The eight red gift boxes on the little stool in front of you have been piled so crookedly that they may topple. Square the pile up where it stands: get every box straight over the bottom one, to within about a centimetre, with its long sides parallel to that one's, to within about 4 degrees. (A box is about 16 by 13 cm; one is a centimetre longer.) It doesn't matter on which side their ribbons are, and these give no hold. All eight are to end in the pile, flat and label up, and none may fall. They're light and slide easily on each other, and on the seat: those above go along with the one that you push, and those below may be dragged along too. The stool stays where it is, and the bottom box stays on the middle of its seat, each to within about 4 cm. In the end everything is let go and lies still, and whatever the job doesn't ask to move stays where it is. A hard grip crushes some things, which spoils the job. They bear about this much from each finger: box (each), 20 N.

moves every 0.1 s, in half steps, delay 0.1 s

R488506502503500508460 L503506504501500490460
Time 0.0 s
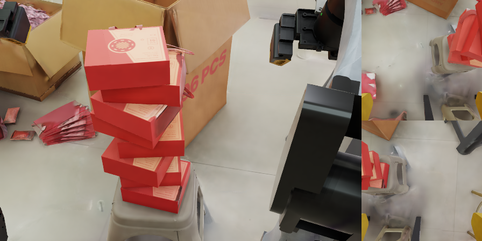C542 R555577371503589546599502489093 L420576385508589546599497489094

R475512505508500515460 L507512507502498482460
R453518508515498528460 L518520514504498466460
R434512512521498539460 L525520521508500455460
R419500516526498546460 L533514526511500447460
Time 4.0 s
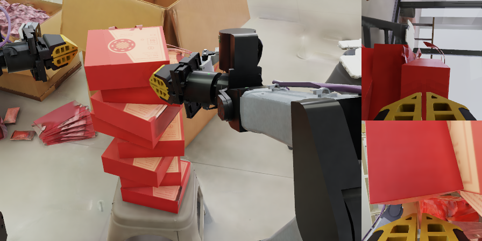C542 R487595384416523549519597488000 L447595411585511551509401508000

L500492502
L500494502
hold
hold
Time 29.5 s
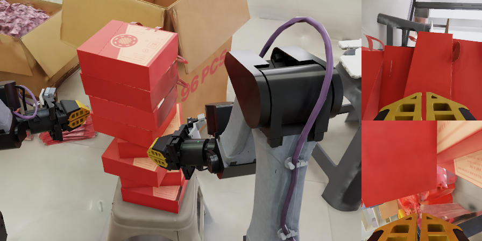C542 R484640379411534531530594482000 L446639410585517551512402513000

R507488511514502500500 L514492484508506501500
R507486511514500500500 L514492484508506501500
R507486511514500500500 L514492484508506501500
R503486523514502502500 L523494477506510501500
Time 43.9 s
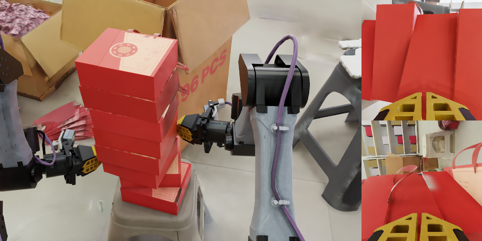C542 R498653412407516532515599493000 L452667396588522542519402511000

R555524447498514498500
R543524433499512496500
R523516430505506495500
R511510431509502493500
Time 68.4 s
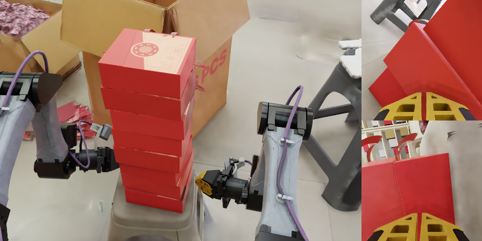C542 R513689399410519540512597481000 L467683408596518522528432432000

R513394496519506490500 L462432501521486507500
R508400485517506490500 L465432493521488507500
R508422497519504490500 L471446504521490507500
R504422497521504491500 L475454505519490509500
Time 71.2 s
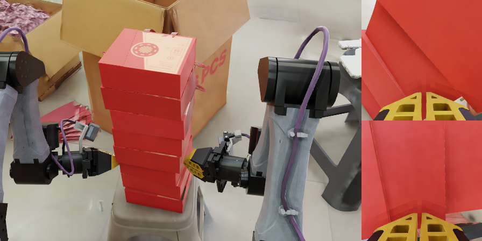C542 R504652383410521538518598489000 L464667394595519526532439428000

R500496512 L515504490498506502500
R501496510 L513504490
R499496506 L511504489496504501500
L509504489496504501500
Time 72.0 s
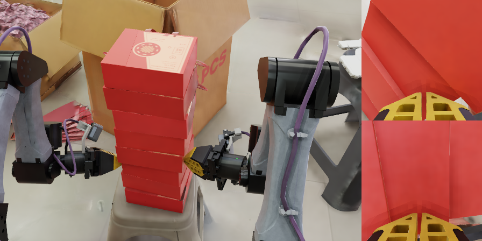C542 R504651384410521538519598490000 L466667394595520524532441426000

L507504489494504499500
L507504491494504499500
L505504493
L503504494
L501504494
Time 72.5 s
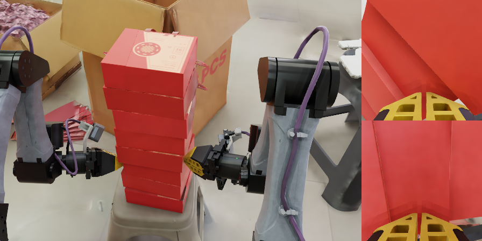C542 R504651384410521538519598490000 L467667393595520523531440426000

L501502496
L501502496
hold
hold
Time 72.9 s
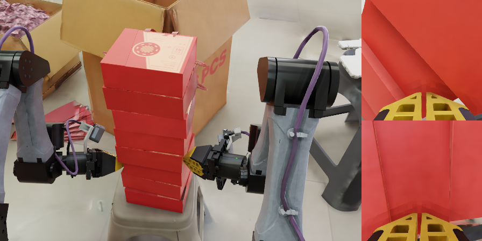C542 R504651384410521538519598490000 L467667393595521523531439427000

hold
R521498495500506500500 L481498504500494498500
R539496491500514500500 L467496508500486500500
R561484480500524500500 L443488505500478500500
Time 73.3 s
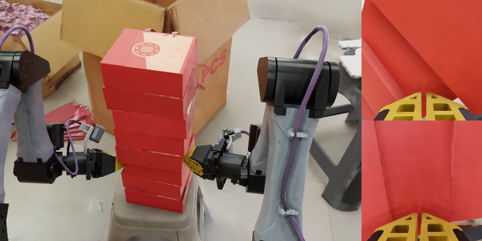C542 R505651384410521539519598490000 L467667393595521523531438428000

R576470472500530500500 L425480504502470500500
R561468478500526500500 L432476513508472501500
R549462482502520502540 L439466518514474504540
R537466481500518502540 L447464517516476504540
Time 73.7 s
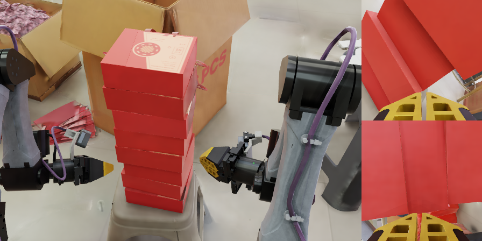C542 R514646381416520550517598490007 L459668389593523531538434435008

R531468476496516503540 L448466513515476506540
R531472480496516503540 L448474513513476506540
R522484485496512503540 L457478519513480506540
R518494482491510505528 L461482521515482506527
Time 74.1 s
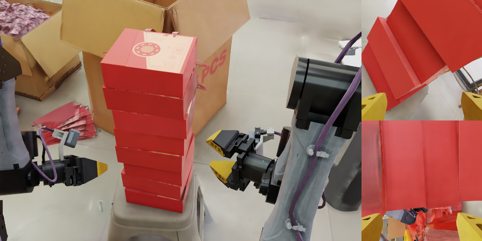C542 R518640379420518557517598492073 L454665388590523537542433438074

R514496482489510507511 L463482521515482508511
R516490486491510505500 L463484519515482508500
R516490486493508505500 L463484519515482508500
R516492486493508505500 L461486523515482508500
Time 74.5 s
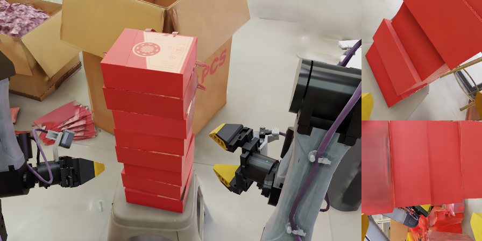C542 R520637378421518559516598492092 L452664387589523541544433440092

R516498484489510505500 L461488523515482508500
R510502483489508507500 L465488522515484508500
R508504485489506505500 L471488520513486508500
R508512487487504506500 L475490521513488508500
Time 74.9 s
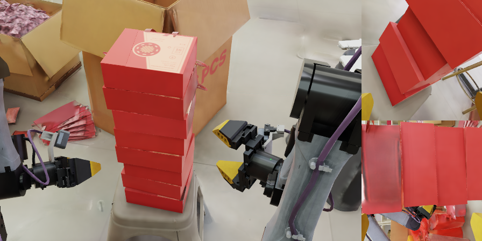C542 R521634378423517561515599493092 L450663387587522544547434441092

R507512489489504505500 L477490521513488508500
R506514489487504504500 L477490523513488508500
R506514489487504504500 L477490521513488508500
R504512488489502505500 L479492520511490507500
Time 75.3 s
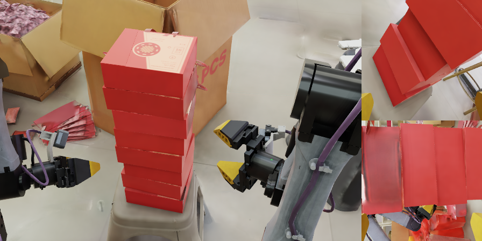C542 R522634378423517562515599492092 L449663387586522545548435440092

R501510490492502503500 L486494516507492505500
R499506494 L491496511505496505500
R499502496 L495498505
hold
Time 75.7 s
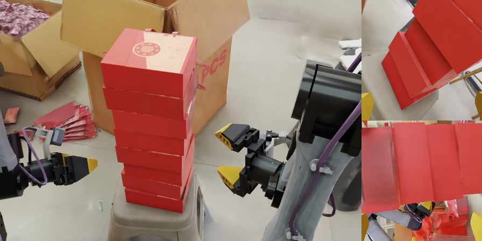C542 R522636376424518562513598486092 L447662390584522549552440439092

hold
L501506496
L502506496
L502504496
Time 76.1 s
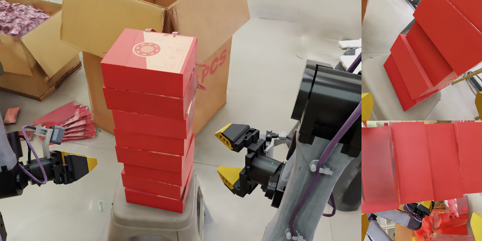C542 R522636376424519562513598486092 L446661390584522550552441439092

L502504496
L502504496
L502504496
L500504498
hold
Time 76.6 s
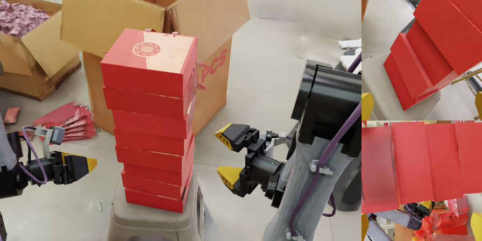C542 R522636376424519562513598486092 L446662390584523550552440439092

hold
hold
hold
hold
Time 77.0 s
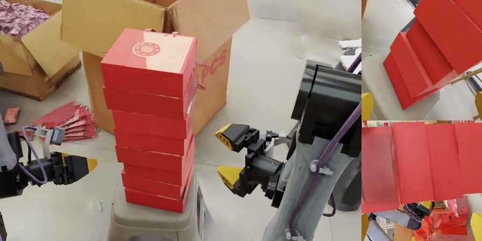C542 R522636376424519562513598487092 L446662390584523549552440440092

hold
hold
hold
hold
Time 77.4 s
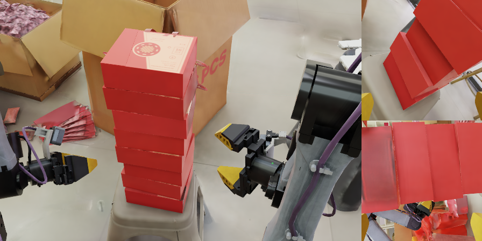C542 R522636376424519562513598487092 L446662390584523549552440439092

hold
hold
hold
hold
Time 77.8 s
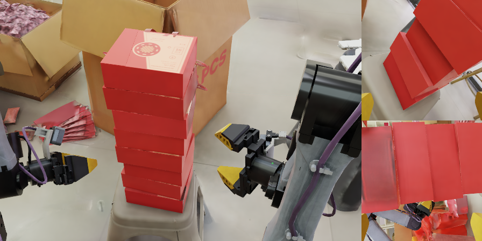C542 R522636376424519562513598487092 L446662390584523549552440439092

hold
hold
hold
hold
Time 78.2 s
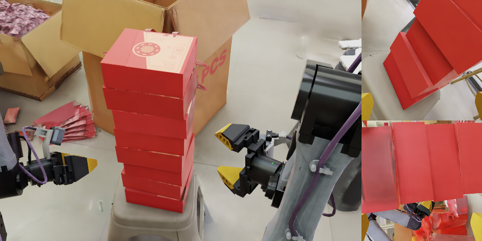C542 R522636376424519562513598487092 L446662390584523549552440439092

done
